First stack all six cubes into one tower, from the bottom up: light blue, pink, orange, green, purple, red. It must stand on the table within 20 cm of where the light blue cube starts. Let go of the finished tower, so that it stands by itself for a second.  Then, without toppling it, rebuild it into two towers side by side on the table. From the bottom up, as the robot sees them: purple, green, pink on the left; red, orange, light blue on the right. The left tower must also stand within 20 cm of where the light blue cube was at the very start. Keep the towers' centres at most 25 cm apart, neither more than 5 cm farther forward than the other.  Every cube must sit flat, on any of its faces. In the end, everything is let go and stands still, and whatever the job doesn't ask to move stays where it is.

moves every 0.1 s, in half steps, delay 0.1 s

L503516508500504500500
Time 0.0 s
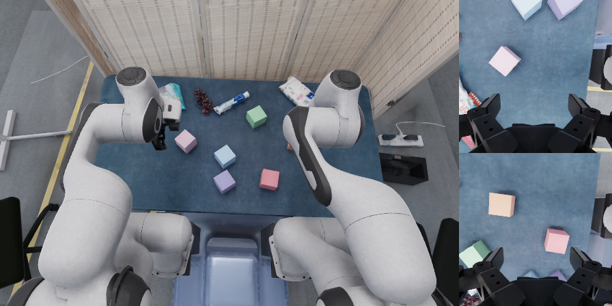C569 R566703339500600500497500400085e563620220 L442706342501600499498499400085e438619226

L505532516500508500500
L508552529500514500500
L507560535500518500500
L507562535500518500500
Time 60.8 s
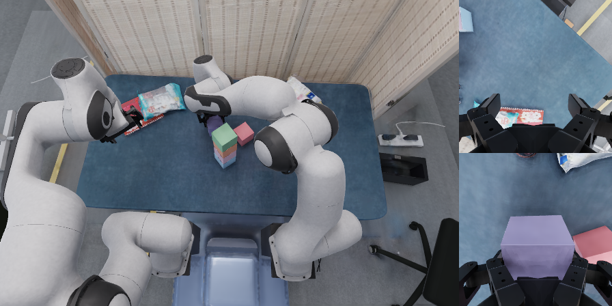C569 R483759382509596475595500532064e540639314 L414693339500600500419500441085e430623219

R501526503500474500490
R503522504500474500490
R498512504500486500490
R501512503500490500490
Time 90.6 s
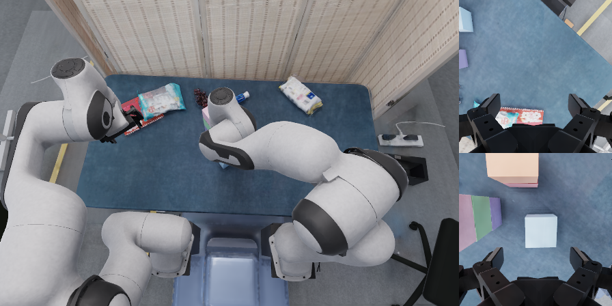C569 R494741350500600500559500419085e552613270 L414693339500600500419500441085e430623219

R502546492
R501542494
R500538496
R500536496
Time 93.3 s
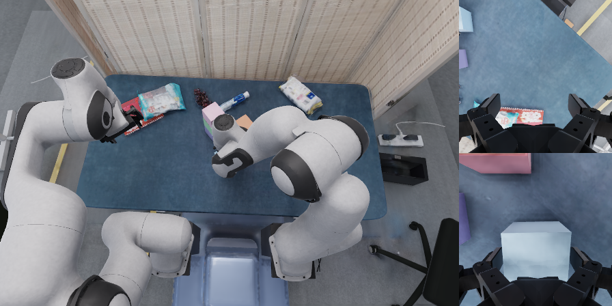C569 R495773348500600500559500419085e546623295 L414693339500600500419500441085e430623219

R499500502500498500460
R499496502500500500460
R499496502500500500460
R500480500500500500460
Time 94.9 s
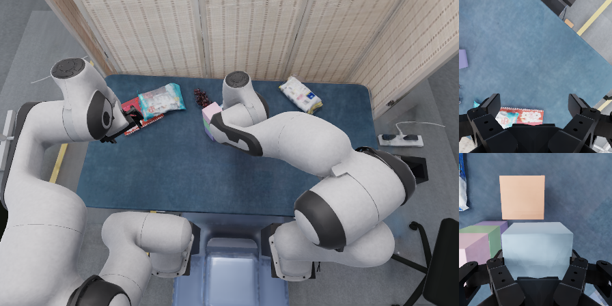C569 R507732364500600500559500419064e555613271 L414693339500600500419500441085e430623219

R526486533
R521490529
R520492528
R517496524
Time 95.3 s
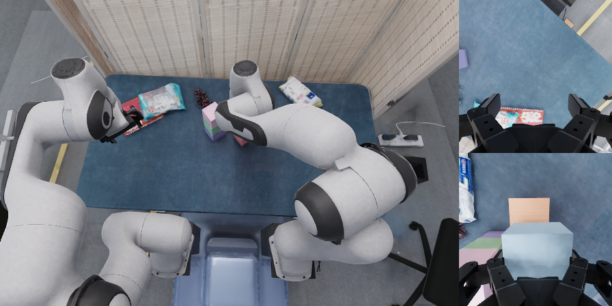C569 R512730371500600500559500419064e556614274 L414693339500600500419500441085e430623219

R517500524
R515504519
R513504518
R511508514
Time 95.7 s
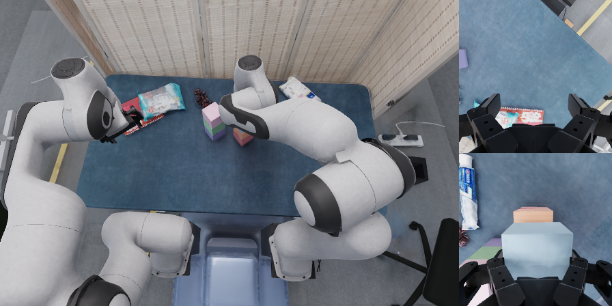C569 R515731375500600500559500419064e556614277 L414693339500600500419500441085e430623219

R505510512
R504508506
R502508505
R503508504
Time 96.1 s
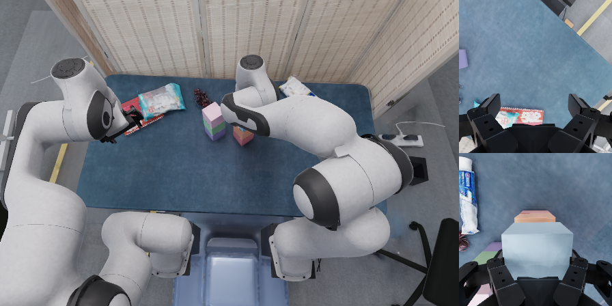C569 R516732376500600500559500419064e556615279 L414693339500600500419500441085e430623219

R501508503
R501508503
R501508503
R502508501
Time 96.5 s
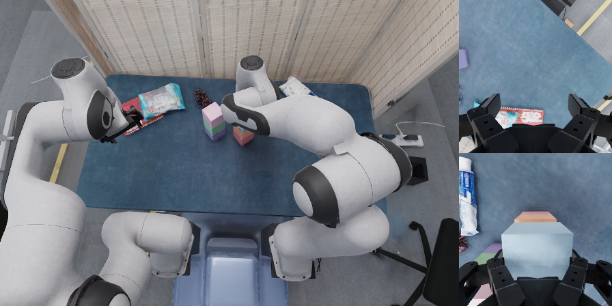C569 R516734377500600500559500419064e556615280 L414693339500600500419500441085e430623219

hold
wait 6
R499508502
R503518504
R502522505
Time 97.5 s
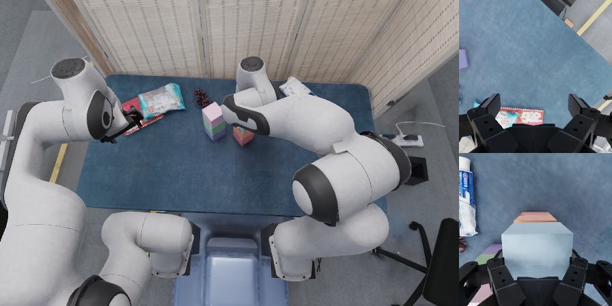C569 R517736377500600500559499419064e556615281 L414693339500600500419500441085e430623219

R500520504
R499510502502500501521
R499504502502500501521
R499500502500500500521
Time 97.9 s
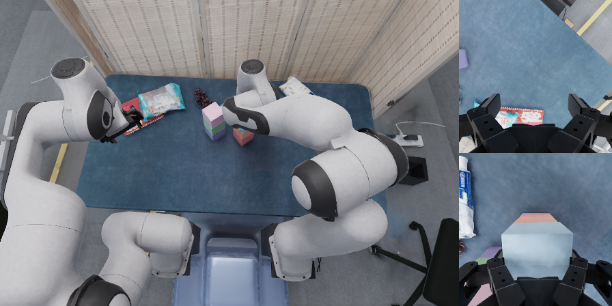C569 R517739377500600500559500420070e556616282 L414693339500600500419500441085e430623219

R500496500500500500515
R500480500500500500507
R500466500
R498438499
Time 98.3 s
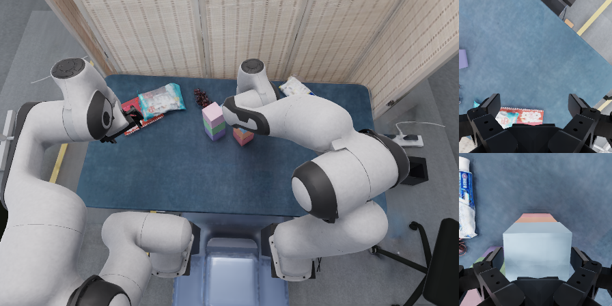C569 R517735378500600501559500420085e556615280 L414693339500600500419500441085e430623219

R498422499
R498420499
R498428499
R499452502
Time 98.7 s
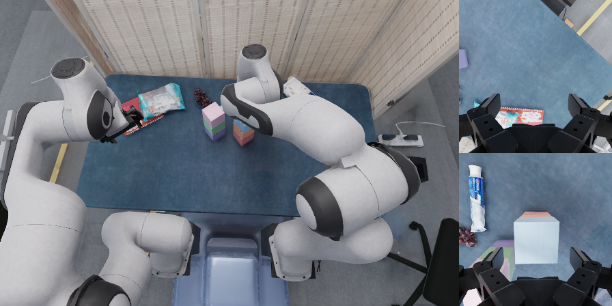C569 R517719377500600501559500420085e557613273 L414693339500600500419500441085e430623219

R500464500
R500486500
R498496499
hold
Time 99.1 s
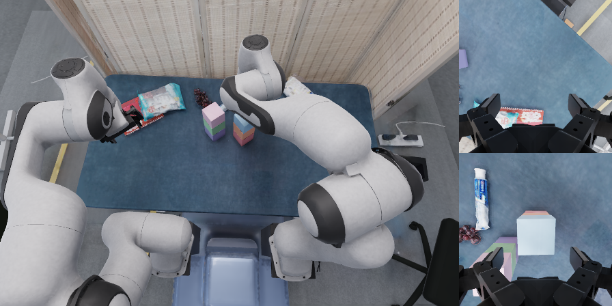C569 R517714377500600500559500420085e557613271 L414693339500600500419500441085e430623219

hold
hold
hold
hold
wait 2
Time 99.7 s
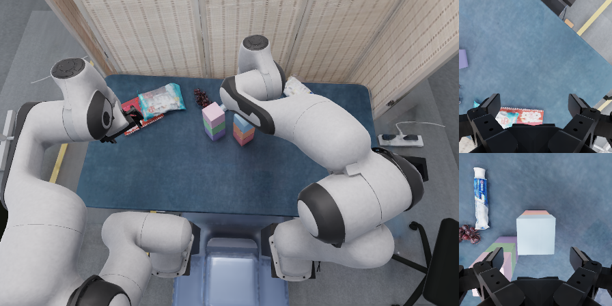C569 R517714377500600500559500420085e557613271 L414693339500600500419500441085e430623219

hold
hold
hold
hold
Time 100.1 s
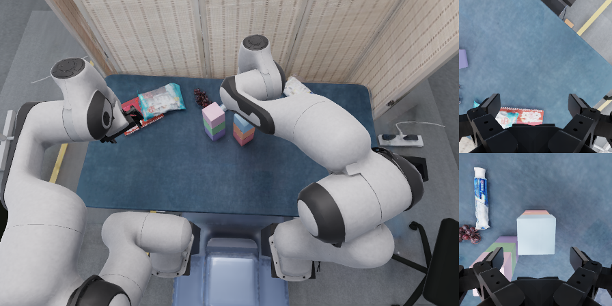C569 R517714377500600500559500420085e557613271 L414693339500600500419500441085e430623219

hold
hold
hold
hold
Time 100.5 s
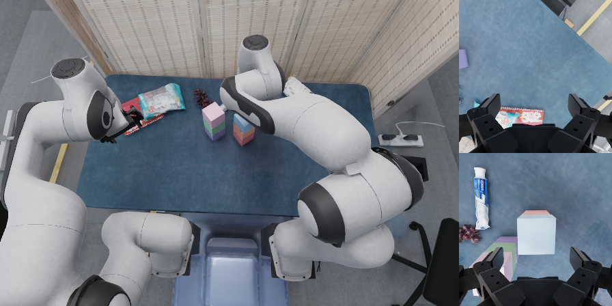C569 R517714377500600500559500420085e557613271 L414693339500600500419500441085e430623219

done
